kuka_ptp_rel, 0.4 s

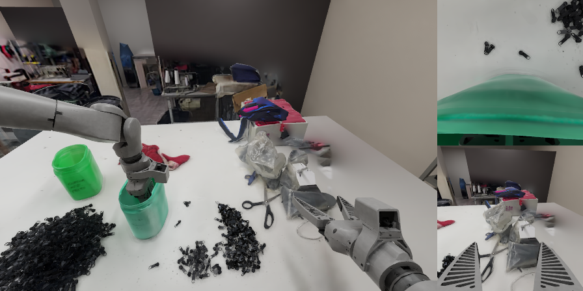R joints -142 5 8 -166 4 -25 8, 229 -255 213, 93 1 -36, 1 -100 -1, 119. L joints -42 59 137 -115 -29 41 -46, 330 284 67, 5 0 -100, -100 4 -5, 10. Base. Camera -105 27 628, 83 0 -55, 0 -100 -1

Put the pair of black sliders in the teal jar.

R: GRIP(118.9)
L: GRIP(30.7)
